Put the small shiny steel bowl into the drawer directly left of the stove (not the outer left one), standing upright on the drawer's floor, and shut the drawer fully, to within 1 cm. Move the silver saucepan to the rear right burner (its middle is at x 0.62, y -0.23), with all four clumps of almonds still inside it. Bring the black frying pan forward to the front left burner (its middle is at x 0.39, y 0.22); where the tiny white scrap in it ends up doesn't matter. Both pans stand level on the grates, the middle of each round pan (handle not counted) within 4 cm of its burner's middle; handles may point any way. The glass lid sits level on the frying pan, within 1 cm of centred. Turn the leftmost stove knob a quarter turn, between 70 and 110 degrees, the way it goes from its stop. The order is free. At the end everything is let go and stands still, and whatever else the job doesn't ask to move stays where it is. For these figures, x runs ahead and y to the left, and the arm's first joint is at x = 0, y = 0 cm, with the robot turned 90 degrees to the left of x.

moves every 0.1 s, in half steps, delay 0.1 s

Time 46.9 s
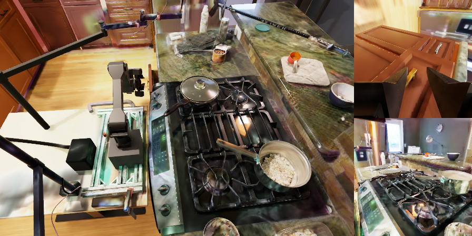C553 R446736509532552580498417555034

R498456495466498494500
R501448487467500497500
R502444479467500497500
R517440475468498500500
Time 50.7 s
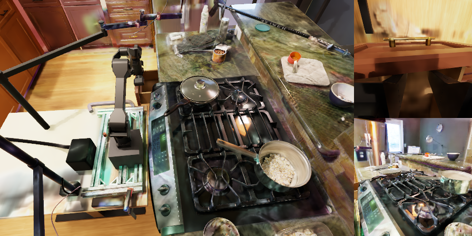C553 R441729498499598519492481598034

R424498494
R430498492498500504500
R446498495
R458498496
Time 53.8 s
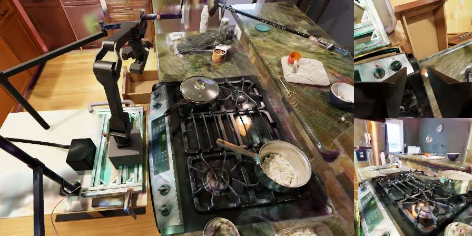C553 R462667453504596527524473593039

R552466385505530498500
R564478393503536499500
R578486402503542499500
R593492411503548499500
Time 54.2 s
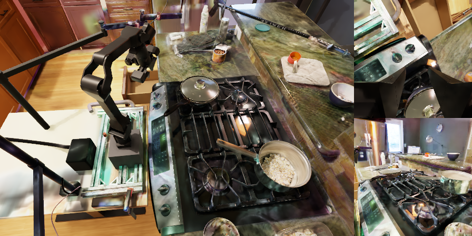C553 R472662434511595528543470585039

R603494413501550498500
R604496407501554498500
R598494400501554498500
R587496389500554500500
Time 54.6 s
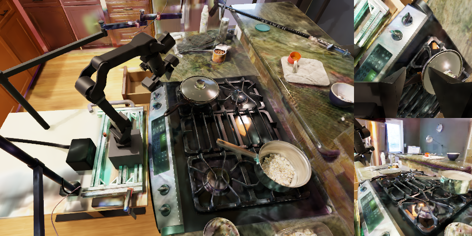C553 R492660416521595524570468564039

R577496383501552498500
R564496377499554497500
R554496371498554499500
R538494366500554500500
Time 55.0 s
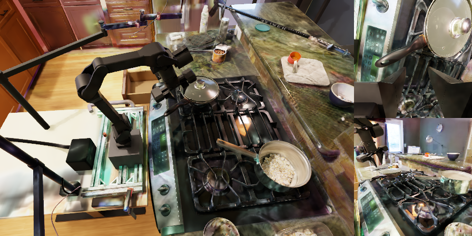C553 R507660393529594515588467534039

R529494363500554500500
R513494360499554497500
R502496360499554497500
R493498361498552499500
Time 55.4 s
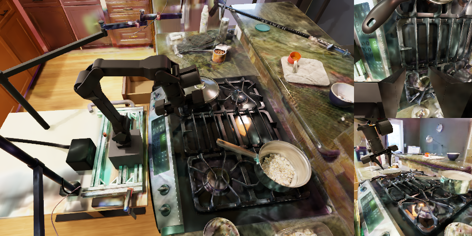C553 R511658366534594502594467498039

R491496366499552502500
R505498374501546503500
R519502376500540504500
R535512376501534507500
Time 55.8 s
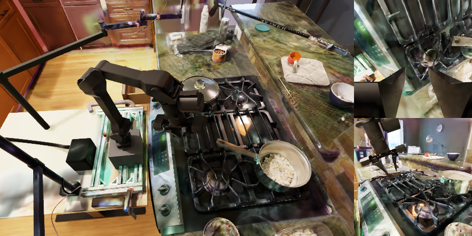C553 R511658340531595491588468467039

R545520376501530507500
R541532376504528506500
R535540376504528506500
R523548373504526506500
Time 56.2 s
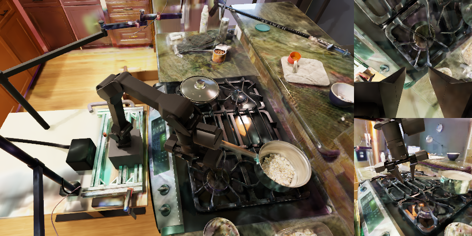C553 R520663316525596488581472448039

R515554376503524508500
R503552389504522506500
R497548403502520505500
R494534437503514503500
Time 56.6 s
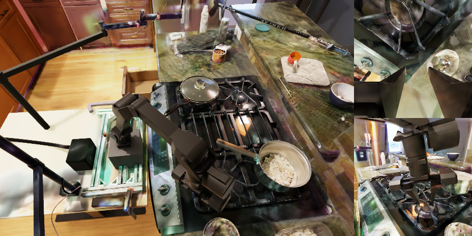C553 R522674293519597487572478435039

R494522458501508503500
R495510481
R497504492
hold
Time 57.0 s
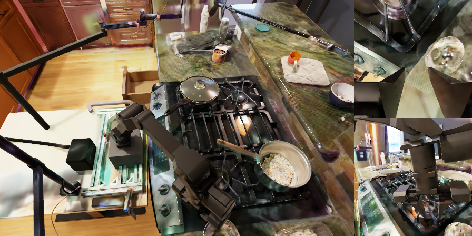C553 R522678286517598487569479431039

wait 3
R502504494
R508510492
R513524484
R519532475500502500500
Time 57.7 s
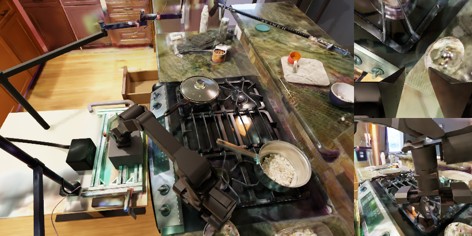C553 R523680285517598487569479431039

R521542470
R524548469500504500500
R519548475
R514546482
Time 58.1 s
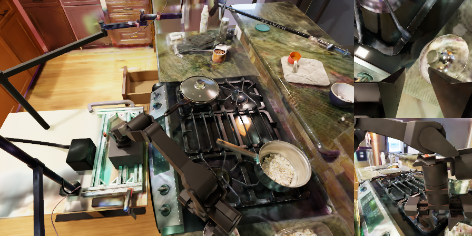C553 R527688279516598487568479430039

R509538489
R505532493
R502520496
R501514498
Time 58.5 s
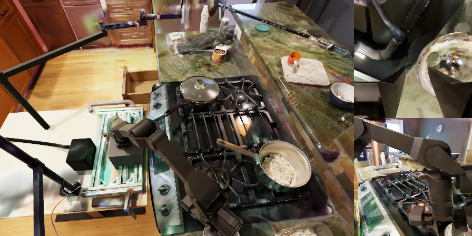C553 R529695277517598487568479430039

R500508500499500502461
R498504499499500502461
R498502499500500500475
hold
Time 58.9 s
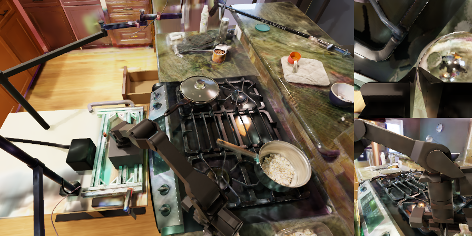C553 R529696277516598486568479430003

hold
hold
hold
R497496503
R496490505
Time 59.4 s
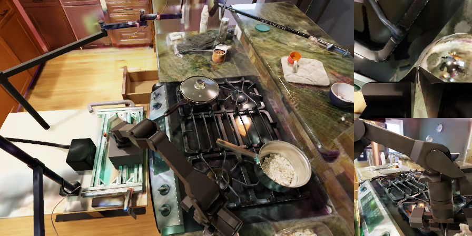C553 R529696277516598486568479430003

R492474510
R488460514
R478440521
R468430530
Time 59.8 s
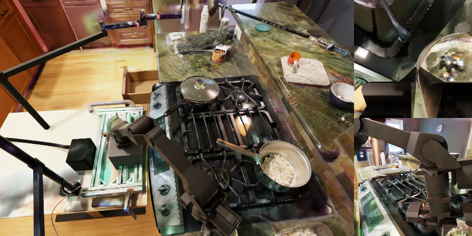C553 R527691279516598487568480430002

R466430534
R467438532
R477458523
R485470515
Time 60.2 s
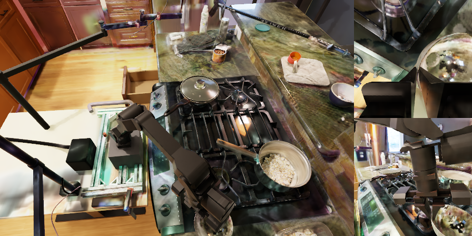C553 R520678285516598487568479430002

R493484506
R499492502
R501496498
hold
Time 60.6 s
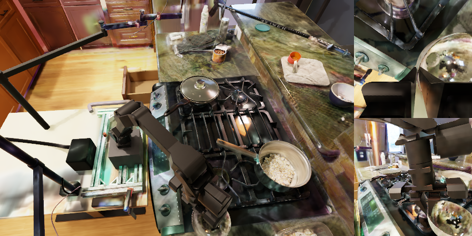C553 R519675287516598486568479430002

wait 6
R497490512
R493482523
R483464547500494500498
R474452567500492500498
R461442588498490499498
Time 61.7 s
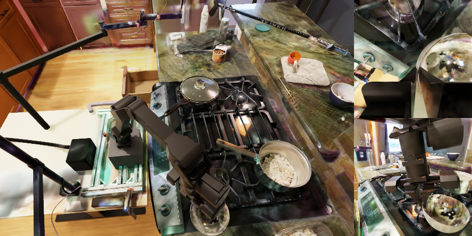C553 R517670293517598486569479431002

R451440601498488499498
R446448608498484499498
R446456609498482499498
R467470614498476499498
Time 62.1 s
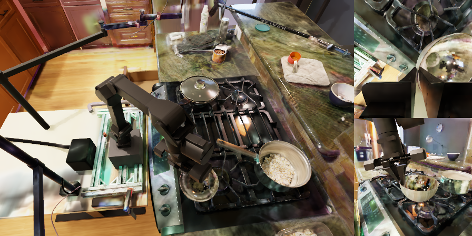C553 R508658313520597487575477439002

R486480616500468500498
R509490623500458500498
R520492628500452500498
R520496634500448500498
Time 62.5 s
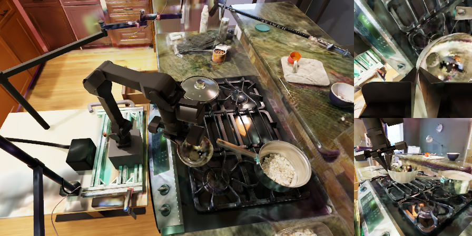C553 R506654337523597491588476459002

R511496635500448500498
R497496637500446500498
R484496636499444502498
R472498634499442502498
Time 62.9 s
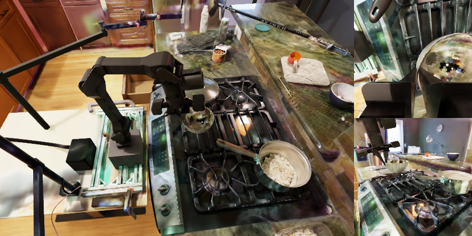C553 R508653364525597501597475495002

R465500631500442500498
R459504630500442500498
R455506629500442500498
R448508625500442500498
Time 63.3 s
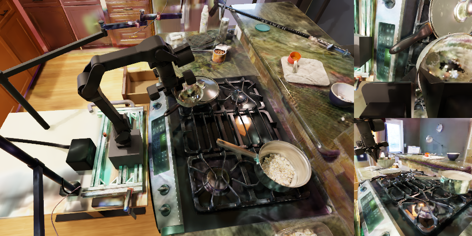C553 R501653391522597510591476534002

R442510623500442500498
R429514618499444502498
R420514609499444502498
R410512601500446500498
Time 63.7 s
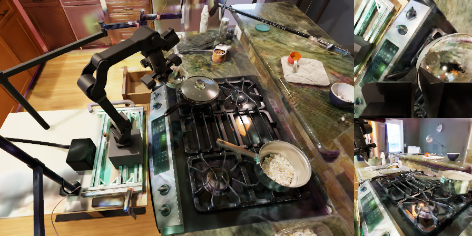C553 R488655415516597518570476567002

R404512594500446500498
R415518595498452499498
R428524595497458501498
R447536606497466501498
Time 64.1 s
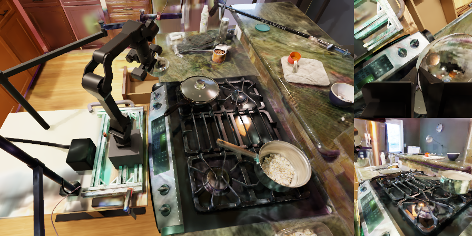C553 R471658434508597522542476588002

R460548611497470501498
R466560614497474501498
R464564613497476501498
R458572606496478500498
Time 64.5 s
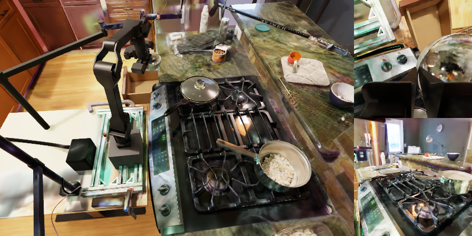C553 R463668456503598521523479595002

R452578599496478498498
R448586589498478499498
R446590582498480499498
R455598570497484501498
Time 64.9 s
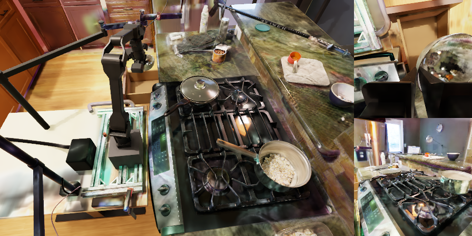C553 R453685476500598519508481598002

R466602562497488501498
R481608546498494499498
R491610537
R500608526
